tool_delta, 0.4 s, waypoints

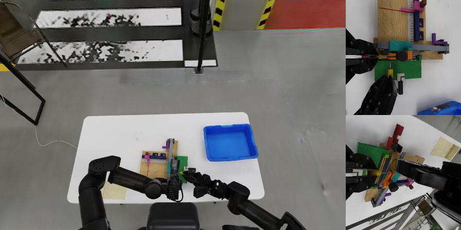R 44 1236 299, -71 52 47, 7 -61 79, 12. L -21 1219 266, -2 93 37, 100 4 -7, 5. Camera 1339, -2 87 49, 100 2 0

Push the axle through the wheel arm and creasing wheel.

R500501500500500500488 L503499503500500500495
